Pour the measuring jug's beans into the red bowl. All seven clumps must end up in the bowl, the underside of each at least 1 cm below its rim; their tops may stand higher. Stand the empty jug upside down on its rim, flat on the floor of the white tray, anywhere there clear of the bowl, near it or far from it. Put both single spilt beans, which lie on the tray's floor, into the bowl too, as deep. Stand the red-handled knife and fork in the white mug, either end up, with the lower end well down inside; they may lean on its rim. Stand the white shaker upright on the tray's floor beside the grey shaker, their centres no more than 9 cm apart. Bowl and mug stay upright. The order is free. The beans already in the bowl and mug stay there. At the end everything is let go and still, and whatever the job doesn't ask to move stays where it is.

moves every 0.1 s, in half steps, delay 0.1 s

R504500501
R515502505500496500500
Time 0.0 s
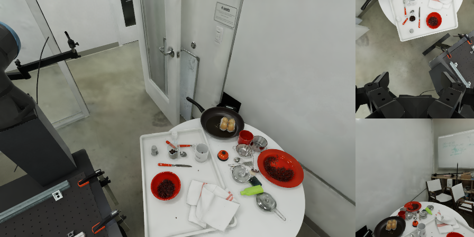C545 R427532410502600502495502400085

R534506510500490500500
R554510517500484500500
R573516524500480500500
R591524531498474500500
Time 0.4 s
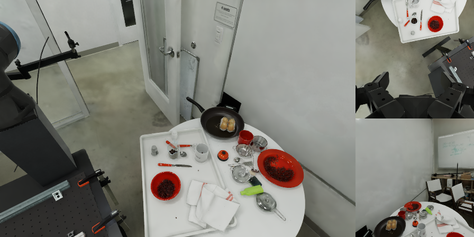C545 R434533412502600502501502400085

R606536538498470500500
R619548544498466500500
R628562548500462500500
R637578553500458502500
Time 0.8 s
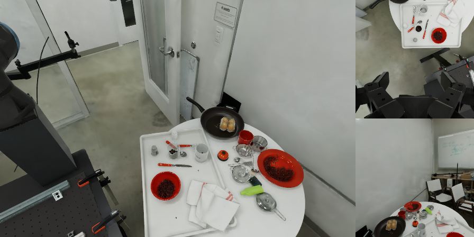C545 R454539419502600501520501402085

R642598558498456502500
R647618561498454500500
R643640564498452500500
R639660565500450500500
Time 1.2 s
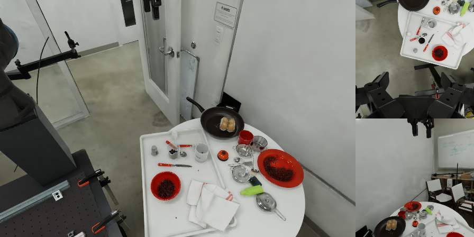C545 R481557429502600501546500411085

R630682566498448502500
R619702566498448500500
R605720565498448500500
R586736560498448500500
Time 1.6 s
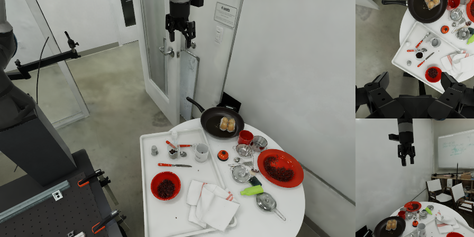C545 R505590441501600501572500431085

R566748553498446502500
R545756547498446502500
R527760540498448502500
R506760533498450500500
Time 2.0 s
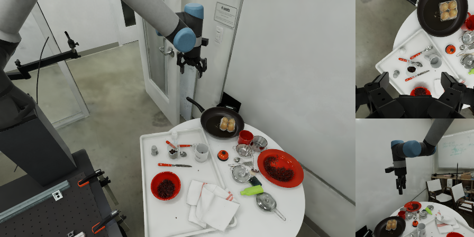C545 R517634451501600501591500458085

R486754525498452500500
R468746516500454502500
R455734508498458502500
R443720502498460502500
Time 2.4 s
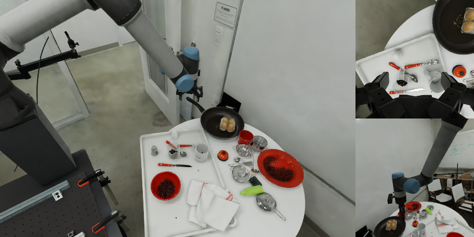C545 R515679455501600501599499487085

R435700497498464500500
R432680494500466502500
R431656490500470502500
R435632489498474502500
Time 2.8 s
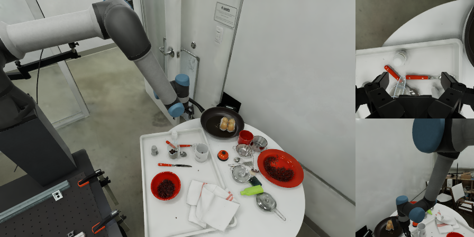C545 R505713455501600501600499509085

R443604490498480500500
R456576492498486500500
R470548493500492500500
R483524495
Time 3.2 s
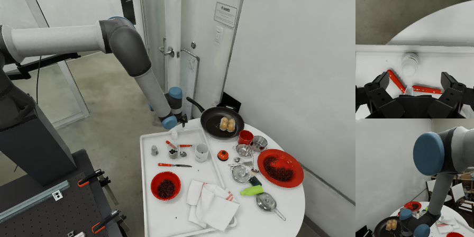C545 R497731453501600500598499521085

R489510498
R491506497
R491506497
R493504497
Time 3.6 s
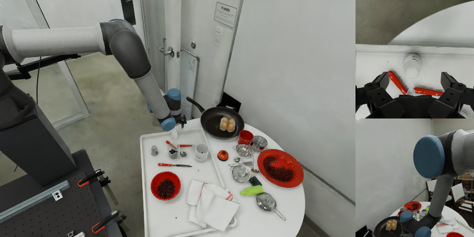C545 R496732453501600500598499522085

R496502499
hold
hold
hold
R498514498500500502475
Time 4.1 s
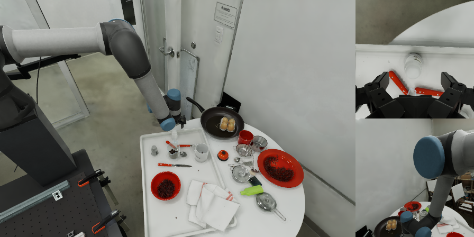C545 R495733453501600500598499522085

R498526498500500502475
R498534498500500500475
R500532500500500500490
R500532500
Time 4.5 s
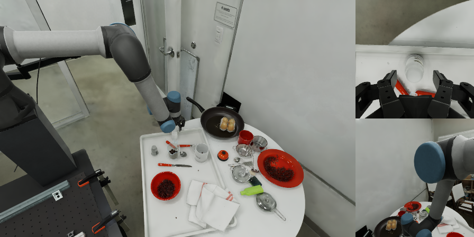C545 R495737453500600500598500522060

R500532500
R500532498
R500528500
R502522500500500500490
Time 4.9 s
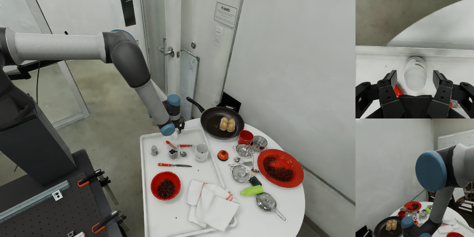C545 R494743453500600500598500522060

R502516500500500500490
R502506500500500500460
R502496500500500500460
R502490500500500500460
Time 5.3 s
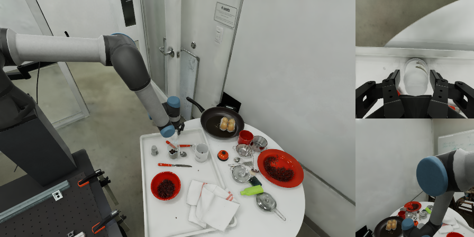C545 R494746453500600500598500522044

R504486501500500500461
R509480503500500498461
R511472502500500498461
R495450495500506498490
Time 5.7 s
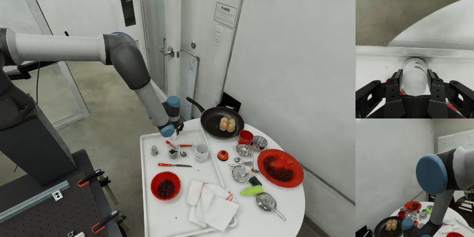C545 R493744452499600500598501522039

R481430487502512498490
R463426476502520498490
R456432469502524498490
R472458479500518500490
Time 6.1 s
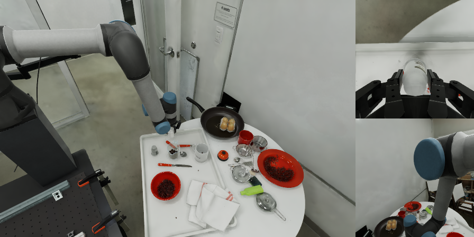C545 R487735449499600500599501514039

R495476493500508498490
R515490503
R511492502
R509492503
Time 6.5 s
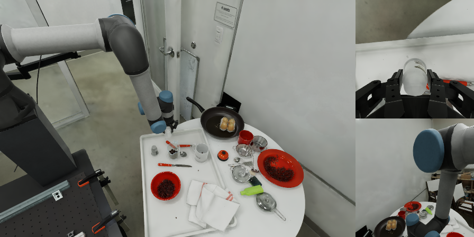C545 R484731447500600500600500509039

R509492503
R506494501
R504496501
R504498501
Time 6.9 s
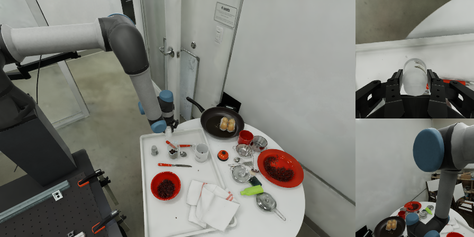C545 R485731447500600500600500509039

hold
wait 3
R476516492500496500490
R422548473500486500490
R370574456500476502490
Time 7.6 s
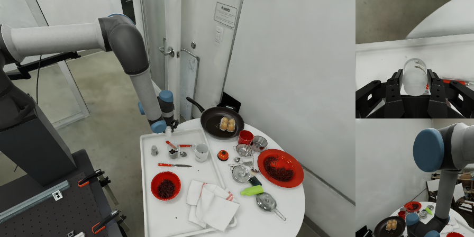C545 R483732446501600500599499510039

R372570456500476502490
R424540475500486502490
R472516491
R489506498
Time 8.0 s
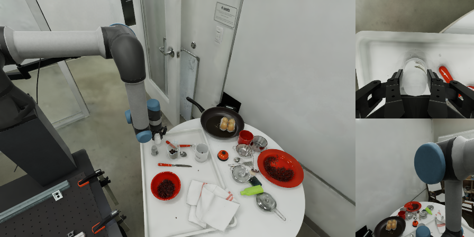C545 R467741440500600500598499521039

R489506498
R492504499
R496504501
hold
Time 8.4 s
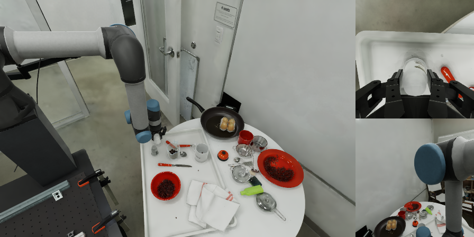C545 R466741440500600500598500522039

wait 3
R497500492
R492500479
R489500473
R495500481
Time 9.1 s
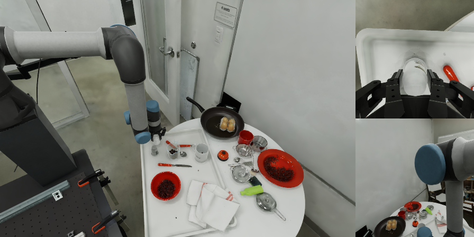C545 R465742438500600500598500522039

R499500492
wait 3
R502506498
R500512500
R500514500
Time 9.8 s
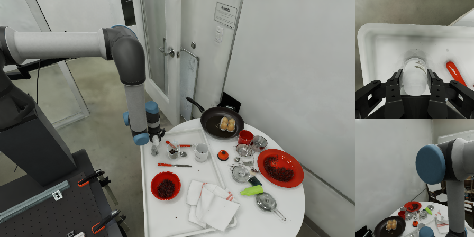C545 R464742437500600500598500522039

R500512500
R502508500
R502506502
R502502502500500500525
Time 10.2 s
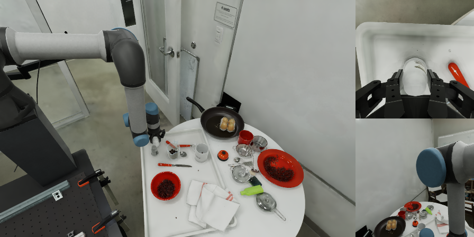C545 R464744437500600500598500522039

R502500500500500500525
R500500500500500500525
R502500500500500500520
R500500502500500500507
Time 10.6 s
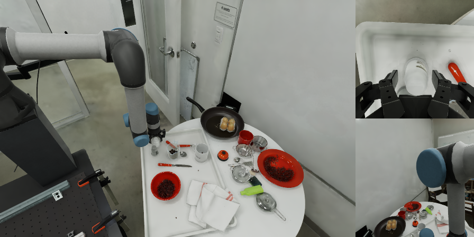C545 R464744437500600500598500522060

hold
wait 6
R504460497
R506420497500502500500
R529402481500512500488
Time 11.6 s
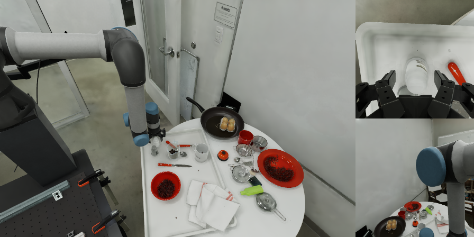C545 R464741436499600500598501522064

R553412466500522498488
R572426451500530498475
R574430446500532498487
R577434444500532500475
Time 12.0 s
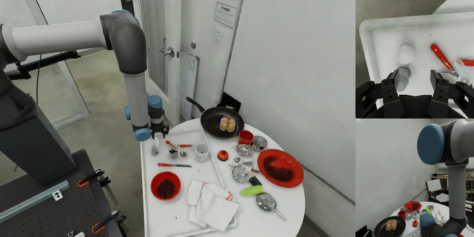C545 R472726430500600500600500509046

R577432444500532500487
R578432446500532500475
R578432446500534498486
R551454465500522498487
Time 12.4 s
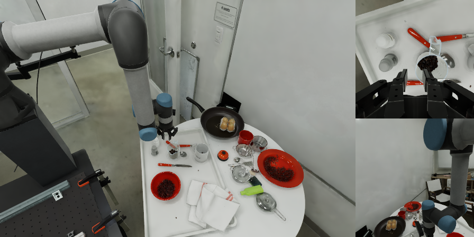C545 R485715420499600500599501488021

R524476484500510498500
R504494497
R504496497
R504496499
R504496499
R504496499
R502498500
R502498500
hold
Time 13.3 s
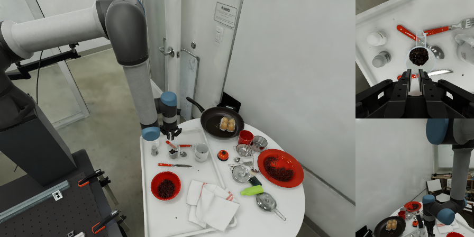C545 R490711417500600500598500481013

hold
R509506496
R532526486500504500500
R562554473500506502500
R588582456500510502500
R603598441500512502500
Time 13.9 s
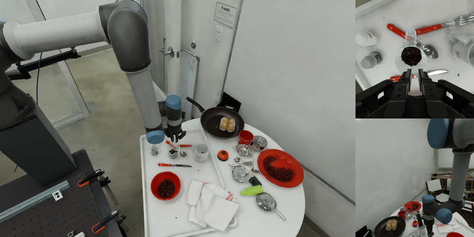C545 R498716414500600500598500479013

R611608428500516500500
R605610418500516502500
R594608414500516502500
R578596415500514502500
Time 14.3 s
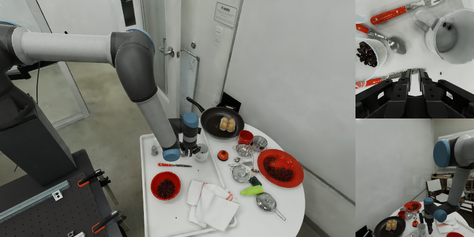C545 R519734401501600500595499470013

R561582422500514500500
R542564438500510502500
R519544460500506502500
R503524483
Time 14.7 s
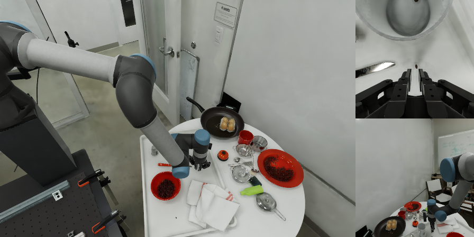C545 R531746388501600500593499463013

R493512495
R492510499
R490510500
R490510502
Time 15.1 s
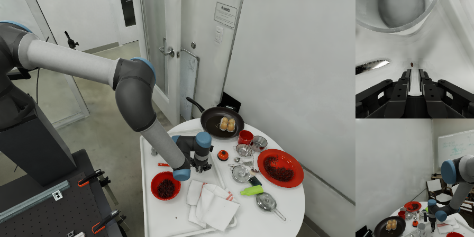C545 R532748387500600500593500462013

R494506501
R496504501
hold
hold
